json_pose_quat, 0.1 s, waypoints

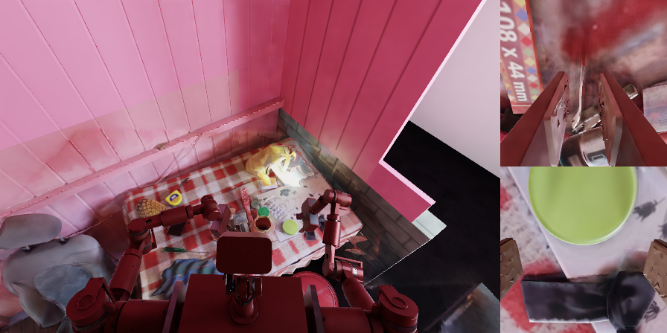R 488 -262 59, 1 24 -97, 100 -3 0, 74. L 450 110 32, -4 -26 -97, 98 -18 0, 16. Camera -80 -17 1224, 63 2 -78, 3 -100 0
{"right": {"position": [0.488, -0.262, 0.059], "rotation": [0.085, -0.713, -0.690, -0.089], "gripper": 0.074}, "left": {"position": [0.450, 0.110, 0.032], "rotation": [0.085, 0.762, 0.634, -0.099], "gripper": 0.016}}

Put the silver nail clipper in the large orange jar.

{"right": {"position": [0.489, -0.261, 0.060], "rotation": [0.084, -0.714, -0.689, -0.090]}, "left": {"position": [0.450, 0.110, 0.031], "rotation": [0.086, 0.765, 0.631, -0.099]}}
